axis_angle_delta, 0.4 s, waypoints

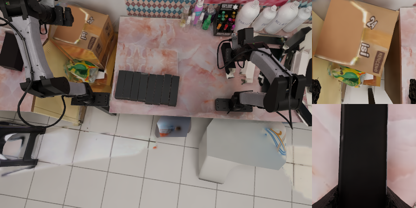R 262 -358 78, 34 4 -94, 11 -99 -1, 38. L 273 444 329, 50 2 -87, -1 -100 -2, 94. Camera -204 20 987, 19 1 -98, 5 -100 0

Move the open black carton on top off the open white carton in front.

right position: 1.7 -0.5 -4.3; rotation: -0.02 -0.64 -0.77 6.2; gripper: 3.7
